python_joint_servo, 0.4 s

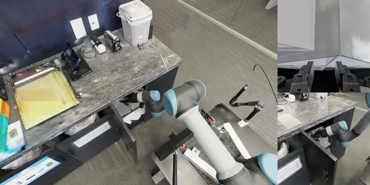R joints -183 -9 75 -208 -49 152, 800 257 -209, 62 63 -47, -71 70 0, 28. Camera 201 475 812, 47 -29 -83, -53 -85 -1
arm.servo_j([-3.190, -0.161, 1.312, -3.622, -0.851, 2.660])
arm.gripper.move(0.028)

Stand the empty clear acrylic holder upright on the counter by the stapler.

arm.servo_j([-3.190, -0.153, 1.304, -3.621, -0.851, 2.659])
arm.gripper.move(0.000)
